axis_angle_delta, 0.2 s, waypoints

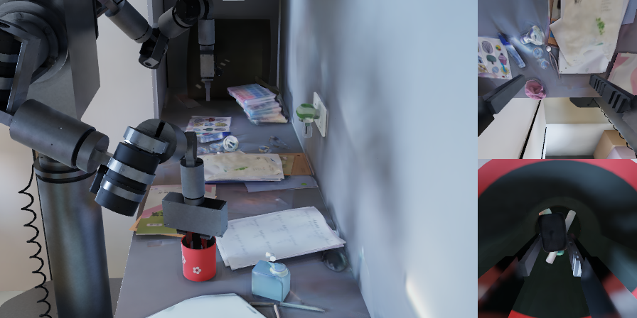R 351 -254 53, 2 5 -100, 92 -39 0, 27. L 383 442 243, 0 0 -100, 0 -100 0, 78. Camera 387 -1431 818, 5 91 -40, 100 -5 0

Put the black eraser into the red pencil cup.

right position: -0.1 0.1 0.0; rotation: 0.16 0.59 0.79 0.1; gripper: 4.2
left rotation: 0.89 -0.45 -0.02 0.1; gripper: 7.7
